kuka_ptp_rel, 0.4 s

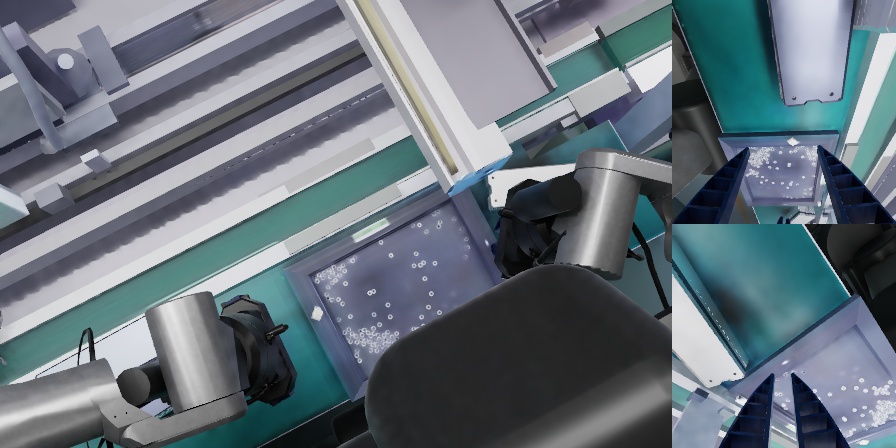R joints 7 -53 27 -137 -33 80 88, 189 -217 54, 11 10 -99, -74 67 -1, 17. L joints -72 61 -97 -134 -125 -55 83, 201 101 95, 0 -21 -98, 100 0 0, 68. Camera 146 45 1145, 14 -8 -99, -47 -88 0

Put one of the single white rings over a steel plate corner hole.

R: PTP_REL {A1 -2.37, A2 15.42, A3 7.70, A4 7.22, A5 14.39, A6 2.50, A7 5.80}
R: GRIP(14.1)
L: GRIP(68.4)
